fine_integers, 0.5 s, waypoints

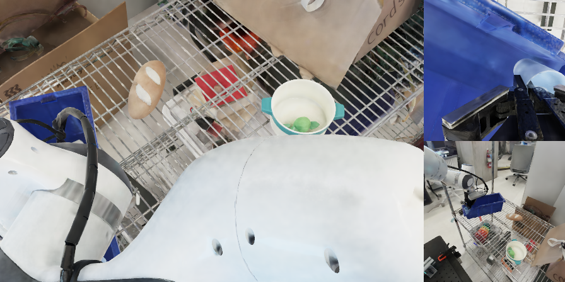R 614 373 88, -12 -1 -99, -99 -11 13, 5. Camera 337 332 855, 38 -28 -88, -60 -80 0
61356,37313,8804,22730,-20267,-1276,452

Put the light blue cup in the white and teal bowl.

61675,36467,21012,22434,-20612,-1294,36
